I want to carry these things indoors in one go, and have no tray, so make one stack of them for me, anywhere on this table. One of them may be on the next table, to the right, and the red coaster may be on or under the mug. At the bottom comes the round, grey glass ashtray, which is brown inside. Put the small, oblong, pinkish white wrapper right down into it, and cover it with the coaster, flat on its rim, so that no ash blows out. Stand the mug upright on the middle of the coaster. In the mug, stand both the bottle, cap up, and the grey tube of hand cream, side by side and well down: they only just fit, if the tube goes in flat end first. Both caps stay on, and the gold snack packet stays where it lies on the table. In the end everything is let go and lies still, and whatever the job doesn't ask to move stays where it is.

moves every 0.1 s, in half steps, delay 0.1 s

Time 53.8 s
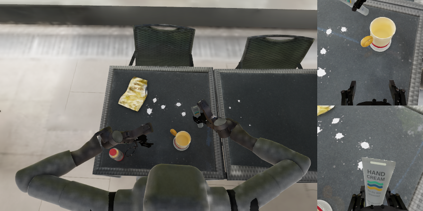C568 R562786351468580551585500552041e635697269 L490761311562577518527501404070e386686253

R500504480478500486490 L427486498501498490500
R498504482481498488490 L426488500501498492500
R502506484481500488490 L425488498501498492500
R504508483480502486490 L425488496501496492500
R502510486480500486490 L423490496503496492500
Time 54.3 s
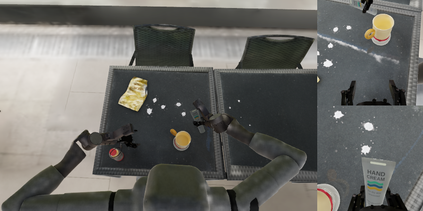C568 R562789344479592533585501552041e632696274 L472757310569570519527500404070e383685232

R500512484478500486490 L423490494503498492500
R502514486480500486490 L423492494501498492500
R501514488480500486490 L425494492503498492500
R502518486478500486490 L425496490503498492500
R500518486478500486490 L424498488501498492500e507482473
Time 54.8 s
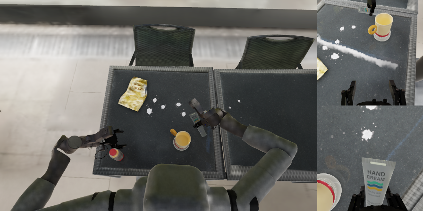C568 R563793339491599514586500552041e626697283 L454753308575563521527501404070e385685218

R503520488478500486490 L426504484501498492500e506480481
R501522492478500486490 L425510478499498492500
R503524492480500486490e449482548 L427512476499498492500
R501526494478500486490e441476551 L433522473501498492500
R506524501478498484490 L436530469501498490500
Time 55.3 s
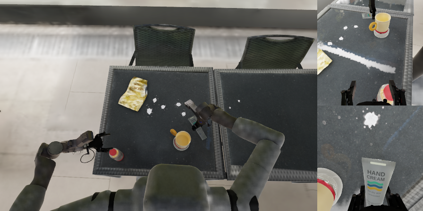C568 R564798335503600493586501551041e615696293 L437753304580556523527501404070e386682214

R504522504480500484490 L440534466499498492500
R500524500489500491490 L454546463499498492500
R500526500e472490517 L472556461499500490500e491490531
R502524498e479482514 L479560458497502492500e490490539
R506510503 L487544471
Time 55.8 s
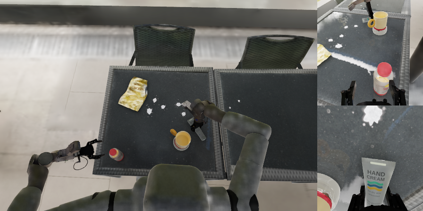C568 R564805335510598482586501552041e604696300 L425762296584548525528502404070e386681216

R504506504 L498536478498500496500
R500504502 L504534481
R500504500e483474512 L506536477498500496500
R500504498e479468514 L506530483498500496500
R507500505 L504526485498500496500
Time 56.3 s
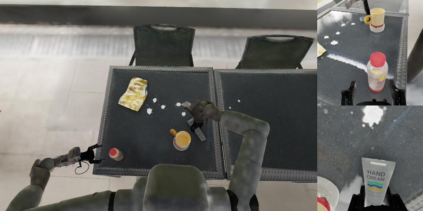C568 R564806335510598482586501551041e601693302 L425770292585545526528501404070e384682221

L503520488
R500502500 L503518488498502498500
L503516490
Re490488505 L503518492500500498500
R500502500e490488505 L503516490
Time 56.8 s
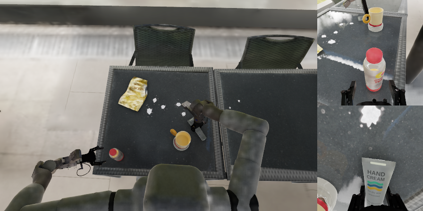C568 R564806335511598482586500552041e600691303 L425774290586543526528501404070e384683224

L503514490
L503508494
L502506496
L502504496
L501504494
